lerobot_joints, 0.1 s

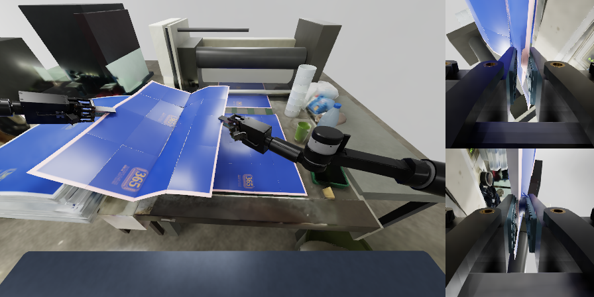R joints -8 42 -113 0 22 -12, 615 2 305, 72 68 -11, 1 15 99, 9. L joints -8 -2 -85 35 -62 0, 623 436 340, 62 -66 -43, 4 57 -82, 9. Torso joints 297. Base. Camera 110 1 647, 71 0 -70, 0 -100 -1
{"right_j1.pos": -8.5, "right_j2.pos": 42.0, "right_j3.pos": -113.0, "right_j4.pos": -0.1, "right_j5.pos": 21.8, "right_j6.pos": -11.6, "right_grip.pos": 10, "left_j1.pos": -8.2, "left_j2.pos": -1.9, "left_j3.pos": -84.7, "left_j4.pos": 35.4, "left_j5.pos": -62.5, "left_j6.pos": 0.0, "left_grip.pos": 10, "t1.pos": 296.9, "forward.pos": 0.0, "left.pos": 0.0, "turn_left.pos": 0.0}

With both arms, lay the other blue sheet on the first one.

{"right_j1.pos": -8.7, "right_j2.pos": 40.3, "right_j3.pos": -113.0, "right_j4.pos": 0.3, "right_j5.pos": 20.0, "right_j6.pos": -12.4, "right_grip.pos": 0, "left_j1.pos": -7.4, "left_j2.pos": -1.4, "left_j3.pos": -85.8, "left_j4.pos": 35.2, "left_j5.pos": -60.8, "left_j6.pos": -0.4, "left_grip.pos": 0, "t1.pos": 296.9, "forward.pos": 0.0, "left.pos": 0.1, "turn_left.pos": 0.0}
